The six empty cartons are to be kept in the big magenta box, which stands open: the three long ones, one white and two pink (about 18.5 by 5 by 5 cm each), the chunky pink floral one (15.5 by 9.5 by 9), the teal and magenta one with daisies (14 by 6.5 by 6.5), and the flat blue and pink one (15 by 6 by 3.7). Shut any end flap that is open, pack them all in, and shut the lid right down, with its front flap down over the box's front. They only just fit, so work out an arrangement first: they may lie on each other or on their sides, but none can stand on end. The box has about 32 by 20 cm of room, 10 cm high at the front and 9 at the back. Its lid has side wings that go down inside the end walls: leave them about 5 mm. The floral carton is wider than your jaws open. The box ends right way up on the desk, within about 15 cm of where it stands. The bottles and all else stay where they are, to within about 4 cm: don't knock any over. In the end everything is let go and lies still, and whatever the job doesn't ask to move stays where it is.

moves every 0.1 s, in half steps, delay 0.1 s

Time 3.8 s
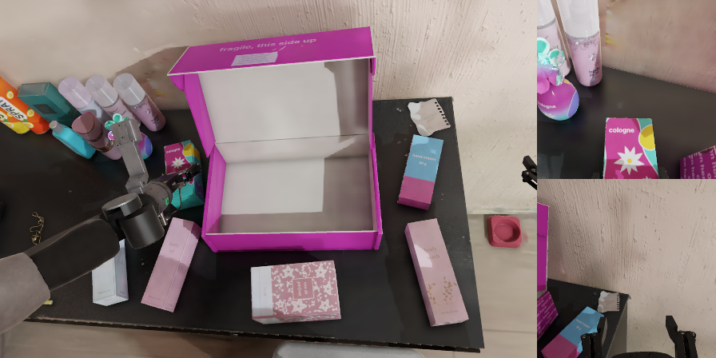C563 R578654323481526595598498520070e558682203 L409695351492574567598494518071e375601254

L500508506497500514500e509512515
L502506502e500518502
L500506502500500500485
L498506502500500500485
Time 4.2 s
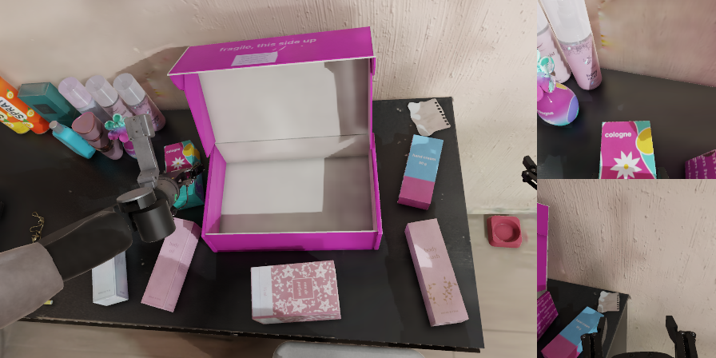C563 R578654323481526595598498520070e558682203 L409696352488575566598500518066e377602257

L500502500500500500490
L500502500500500500495
L500502500500500500495
L500502500500500500495
L500482498500500500505
L500464498
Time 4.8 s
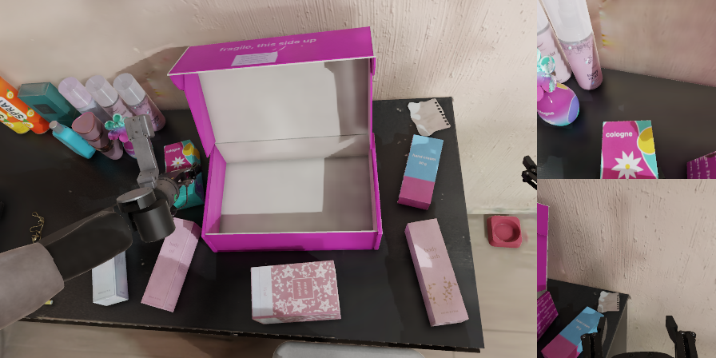C563 R578654323481526595598498520070e558682203 L409696352488575565598501518062e376602256

L501432488
L500412478
L501398466502502498500
L501394458502504498500e458510418
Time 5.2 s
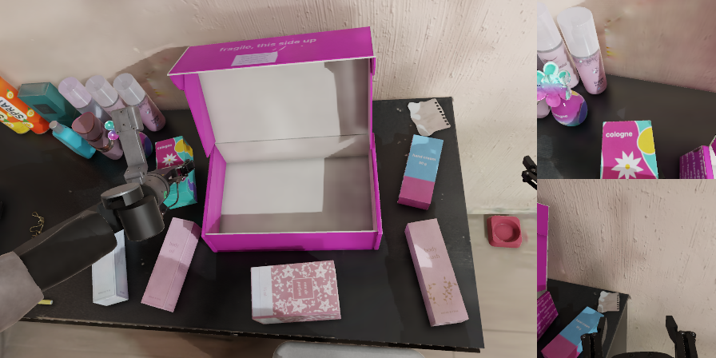C563 R578654323481526595598498520070e558682203 L408682347488575565599501517062e372601246

L503404442502510498500e456530402
L501416434504516496500
L500434422504520496500
L499442418504522498500
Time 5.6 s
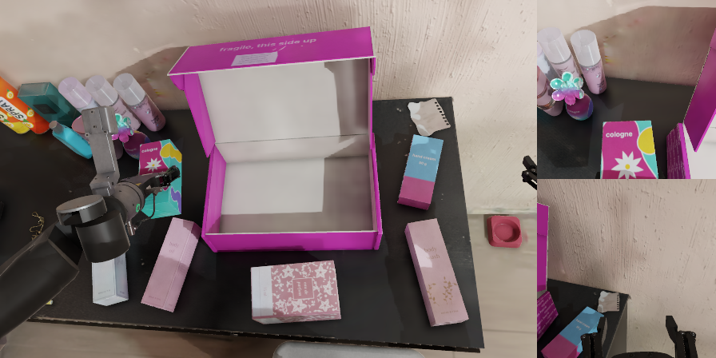C563 R578654323481526595598498520070e558682203 L408666333495575566600501506062e365607228

L501458436502518498500
L499466460502512496500
L497480482
L498490496
